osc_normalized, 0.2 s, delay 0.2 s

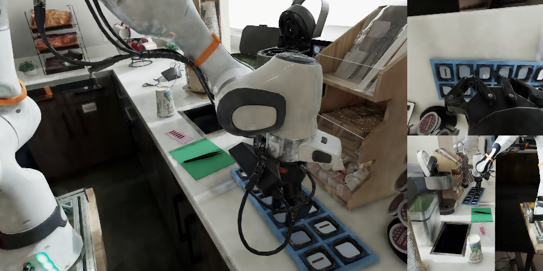R 500 -235 20, 0 0 -100, 14 99 0, 50. Camera 193 -551 468, 34 80 -49, 89 -44 -9

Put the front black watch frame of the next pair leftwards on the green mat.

[0.002, 0.002, 0.000, -0.002, 0.000, -0.007, 0.77]
